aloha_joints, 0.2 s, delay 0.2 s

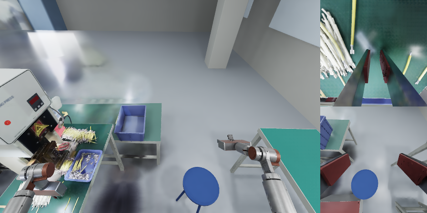R joints 109 -76 -86 -78 16 53 -8, 606 -441 167, 71 -3 -70, 0 -100 3, 84. L joints -86 -82 80 -89 -7 88 12, 326 599 18, -2 1 -100, -3 -100 -1, 16. Torso joints 308. Base. Camera 59 2 955, 75 0 -66, 0 -100 0
[-1.497, -1.438, 1.394, -1.560, -0.130, 1.530, 0.207, 0.19, 1.908, -1.321, -1.504, -1.358, 0.285, 0.927, -0.146, 1.00, 0.308, 0.000, 0.000, 0.000]

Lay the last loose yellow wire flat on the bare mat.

[-1.599, -1.402, 1.335, -1.444, -0.154, 1.516, 0.274, 0.18, 1.908, -1.321, -1.504, -1.358, 0.285, 0.927, -0.146, 1.00, 0.308, 0.000, 0.000, -0.001]
